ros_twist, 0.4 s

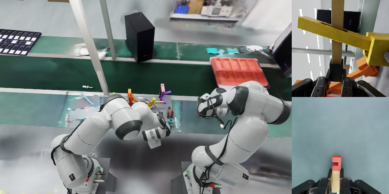R 450 -467 13, 1 1 -100, 99 -14 1, 17. L 482 35 106, 95 32 2, 3 -3 -100, 24. Camera -132 6 1185, 53 0 -85, 4 -100 2

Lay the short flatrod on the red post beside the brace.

right_twist: {linear: {x: 0.000, y: 0.001, z: 0.000}, angular: {x: 0.00, y: 0.00, z: 0.00}}
right_gripper: {position: 0.000}
left_twist: {linear: {x: -0.001, y: -0.002, z: -0.001}, angular: {x: 0.01, y: 0.00, z: -0.01}}
left_gripper: {position: 0.000}
